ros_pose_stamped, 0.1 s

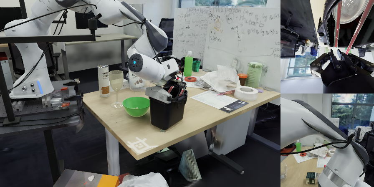R 680 -390 191, 79 35 -51, -41 91 -1, 25. Camera 189 -1250 561, 29 88 -39, 95 -31 0
pose: {position: {x: 0.6803, y: -0.3898, z: 0.1910}, orientation: {x: -0.185, y: 0.848, z: 0.102, w: 0.486}}
gripper: {position: 0.0254}

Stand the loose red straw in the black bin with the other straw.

pose: {position: {x: 0.6757, y: -0.3911, z: 0.2416}, orientation: {x: -0.184, y: 0.850, z: 0.104, w: 0.482}}
gripper: {position: 0.0446}
